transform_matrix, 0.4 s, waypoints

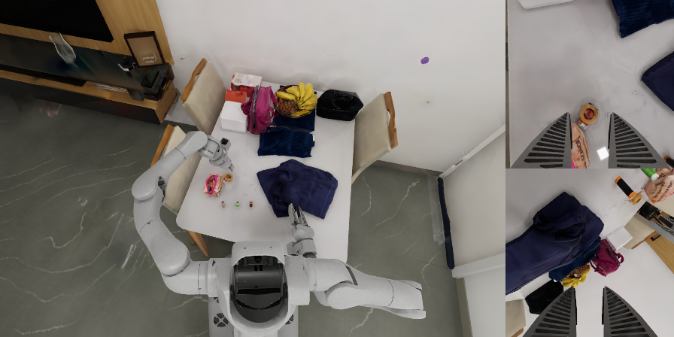R 353 -200 173, 97 9 -23, 6 81 58, 39. L 607 129 139, 28 -13 -95, -42 -91 0, 56. Camera -119 20 1330, 51 -2 -86, -3 -100 1
right matrix: -0.239 0.061 0.969 0.353 0.578 0.811 0.091 -0.200 -0.780 0.582 -0.229 0.173; gripper: 0.039
left matrix: 0.863 -0.422 0.277 0.607 -0.401 -0.907 -0.131 0.129 0.307 0.002 -0.952 0.139; gripper: 0.056

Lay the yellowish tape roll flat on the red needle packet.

right matrix: -0.238 0.060 0.969 0.353 0.577 0.811 0.092 -0.200 -0.781 0.582 -0.228 0.172; gripper: 0.041
left matrix: 0.860 -0.416 0.296 0.613 -0.394 -0.909 -0.133 0.130 0.325 -0.002 -0.946 0.157; gripper: 0.057
